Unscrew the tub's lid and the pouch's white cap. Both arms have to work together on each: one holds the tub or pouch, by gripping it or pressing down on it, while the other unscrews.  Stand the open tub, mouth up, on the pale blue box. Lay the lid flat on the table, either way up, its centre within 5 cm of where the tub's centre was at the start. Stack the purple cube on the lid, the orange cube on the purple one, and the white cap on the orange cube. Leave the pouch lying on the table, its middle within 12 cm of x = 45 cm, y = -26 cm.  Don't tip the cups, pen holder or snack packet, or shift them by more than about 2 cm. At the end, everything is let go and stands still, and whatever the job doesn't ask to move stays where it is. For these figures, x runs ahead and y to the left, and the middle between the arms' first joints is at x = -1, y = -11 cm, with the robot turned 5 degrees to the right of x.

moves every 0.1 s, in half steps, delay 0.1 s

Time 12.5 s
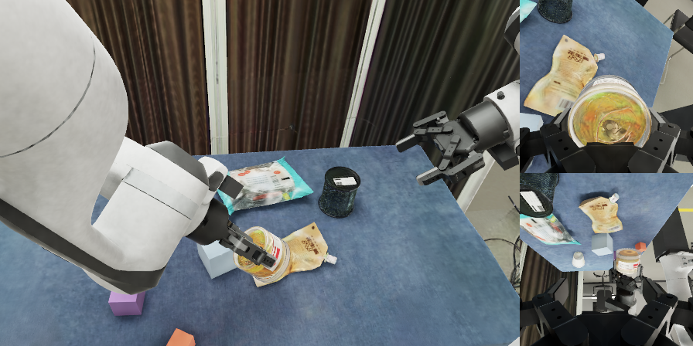C543 R567617384417555488512497401085e569520302 L504647356568573507551460424081e448514276

R407486489503506512500 L474476515506498464490
R422488493503506510500 L476480515505496470490
R418486495503506510500 L474482519505496470490
R414484496503508512500 L476482519506496468490
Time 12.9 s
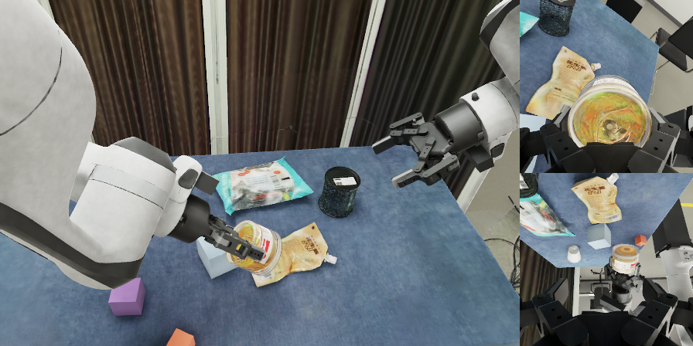C543 R555616381416553487514497401085e568518298 L500644358577563507545455423081e446514277

R404484497502508514500 L476480519506496464490
R422486497503508512500 L482488518506496468490
R420486495501506512500 L480492520504496466490
R416486496501506512500 L479492522504496464490
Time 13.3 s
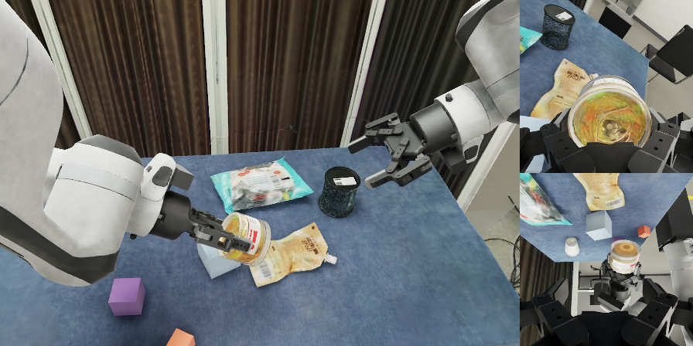C543 R543615380415551487514498401085e566516294 L495640359584553509539452422081e443514279

R406484495501508512500 L477490524503498460490
R424486497501508510500 L479496524502498466490
R420486497501508510500 L477496526502500466490
R416484496503508512500 L475494527504502464490
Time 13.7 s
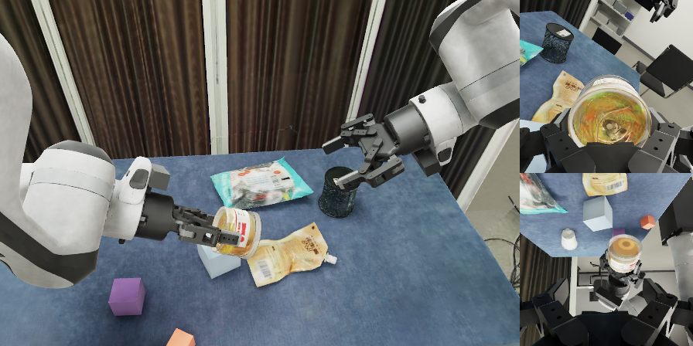C543 R531615378414549486514498401085e565515291 L492637360591540512533448422081e438515284

R408482495502508514500 L472488529505502460490
R424486497501506512500 L476494529504502466490
R422486495501506512500 L474494529504500466490
R418484498501506512500 L474494529504502464490
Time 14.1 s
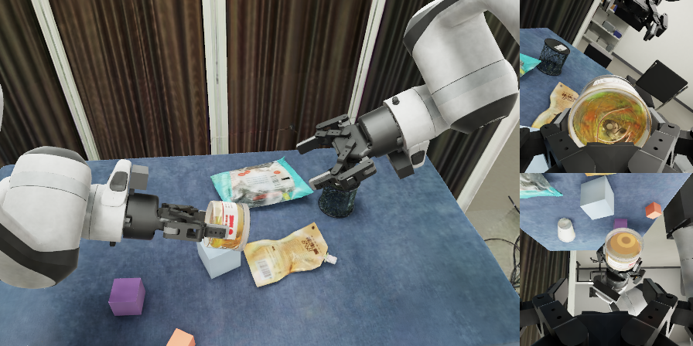C543 R519613377412546486514498401085e563515288 L488634362596527512526445421081e431517290

R410484498501508512500 L470490529505502460490
R426486499501506510500 L475494527506502466490
R422486497499506510500 L470496529506500466490
R420484499499508512500 L470494529506500464490
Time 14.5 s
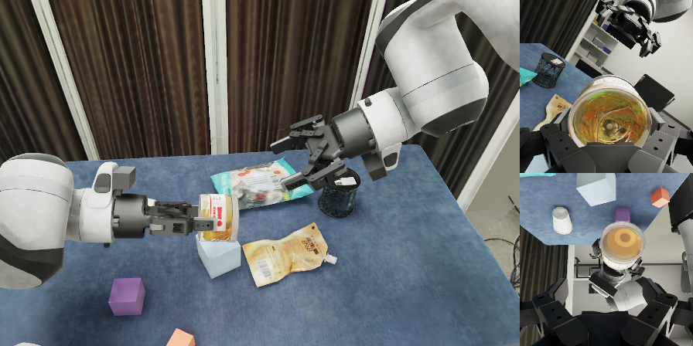C543 R507613375411543486515499401085e562514287 L484631364598513512518443420081e424519295

R410482498500508514500 L467490528507502460490
R426486497501508512500 L471494527506502466490
R424486497501506512500 L467496528506500464490
R420486499499506512500 L466494530506500462490
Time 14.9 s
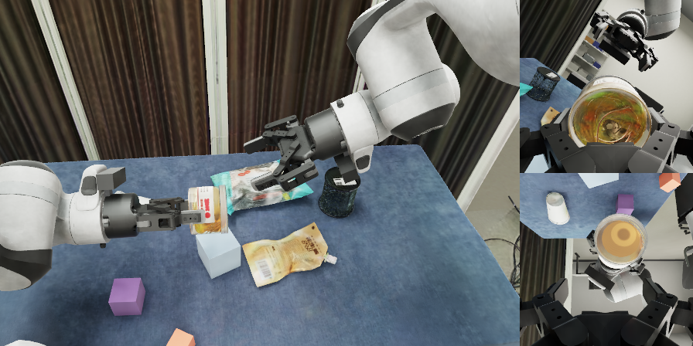C543 R496611374410541486515499401085e560514286 L480628366599500512510442419081e416524301

R411484500499506512500 L462490530507500459490
R429488502499506510500 L469496525506500466490
R431494502499506510500 L465498526506500464490
R439498505499508510500 L465498524508500463490
